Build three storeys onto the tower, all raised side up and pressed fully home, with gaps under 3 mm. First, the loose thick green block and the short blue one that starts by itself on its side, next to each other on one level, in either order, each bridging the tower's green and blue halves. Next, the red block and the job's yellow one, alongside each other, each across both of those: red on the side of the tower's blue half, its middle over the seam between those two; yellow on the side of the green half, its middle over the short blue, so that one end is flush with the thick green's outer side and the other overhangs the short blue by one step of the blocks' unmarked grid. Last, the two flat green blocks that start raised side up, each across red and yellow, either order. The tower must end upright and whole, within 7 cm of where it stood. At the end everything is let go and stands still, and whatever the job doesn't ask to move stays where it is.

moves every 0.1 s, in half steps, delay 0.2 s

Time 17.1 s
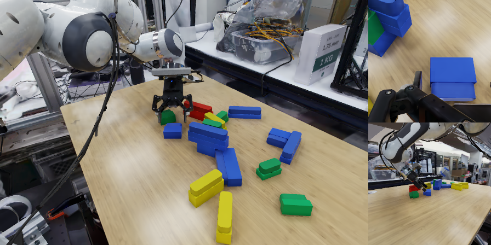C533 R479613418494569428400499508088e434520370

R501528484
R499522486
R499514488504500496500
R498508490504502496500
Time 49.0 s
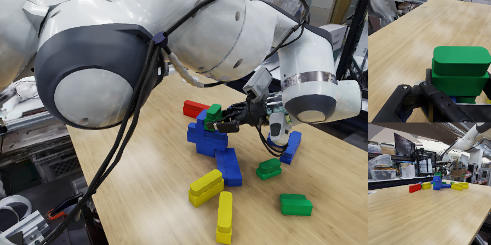C533 R512592393420539545550501587063e469514319

R504524500502498494490
R500520500
R500518500
R502518502
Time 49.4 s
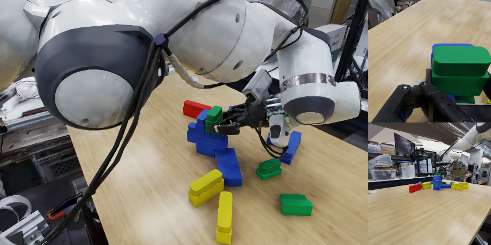C533 R512594393420540545549500587063e469515319

R502520502
R502522502
R504524500
R504526500
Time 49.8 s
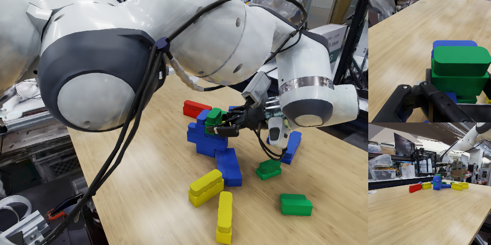C533 R512596394420540545549500587063e469516319

R504528500
R506526500
R506528502
R506526502
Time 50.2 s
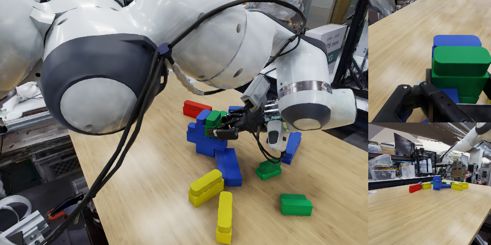C533 R511597393420540545549500587063e470517319

R506522500
R506518500
R506518500
R506518500
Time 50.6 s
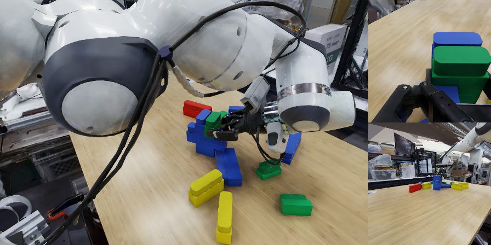C533 R511598393420540545549499587063e470517319

R506518500
R506518500
R506518500
R506514500500500498525
R506510500500500498525
R506506500500500498524
R504492502500500498515
R504462504502500498506
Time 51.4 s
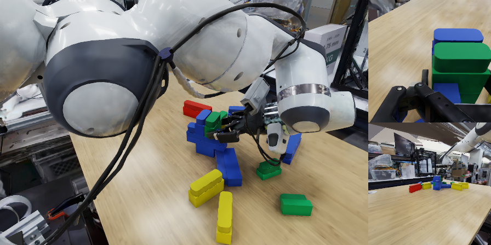C533 R511600393421541545549500587082e470517319

R504436504
R502390502
R498346502
R487356519477504485500
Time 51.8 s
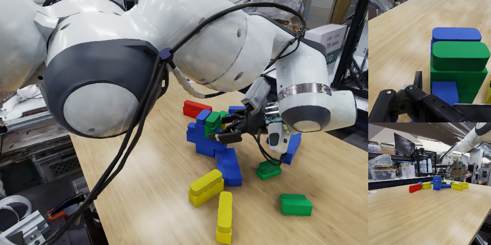C533 R513597394421542545549498587088e469515319

R480384535455510470500
R466426556436514453500
R453460566425518441500
R449482566423522435500
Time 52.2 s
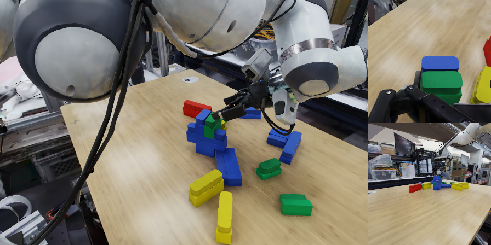C533 R515582399429557541552503586088e463502323

R449492558425526433500
R458498546429530431500
R466504540433534429500
R476510535439536427500
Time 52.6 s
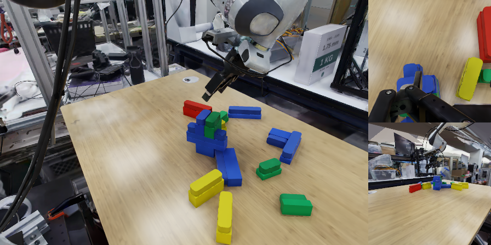C533 R511581414458589518562514577088e448486334

R482514537443536425500
R501536530451534430500
R521558525459530436500
R544586492474524457500
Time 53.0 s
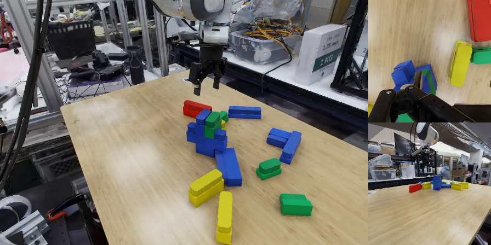C533 R510584422497599490576508564088e436481344

R564610465487516477500
R560606455496512492500
R550590458500510498500
R525554475502508500500
